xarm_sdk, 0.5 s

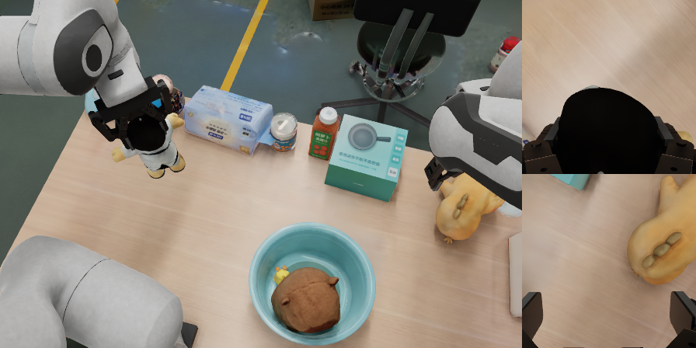R 389 -250 239, 0 0 -100, 43 -90 0, 85. L 305 313 293, -4 -14 -99, -70 71 -7, 53. Camera -109 -14 968, 49 13 -86, 26 -97 0
right.set_servo_cartesian([389.3, -249.7, 239.2, 180.0, -0.1, 25.6])
right.set_gripper_position(845)
left.set_servo_cartesian([305.3, 313.2, 293.1, -175.9, -7.5, -136.1])
left.set_gripper_position(534)

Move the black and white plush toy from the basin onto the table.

right.set_servo_cartesian([389.2, -249.6, 239.3, 180.0, -0.1, 25.6])
right.set_gripper_position(846)
left.set_servo_cartesian([275.7, 400.8, 269.7, -176.2, -11.1, -133.3])
left.set_gripper_position(135)
